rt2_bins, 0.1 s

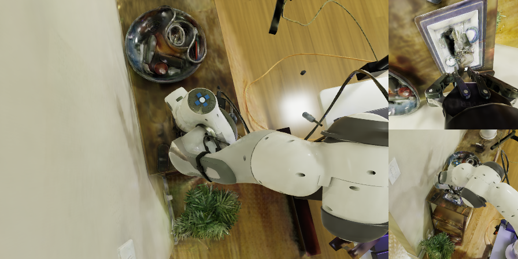R 577 -295 41, 18 1 -98, 32 94 7, 36. Camera 578 -98 1228, -4 -16 -99, -98 20 0

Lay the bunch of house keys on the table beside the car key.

0 128 128 128 128 128 128 152
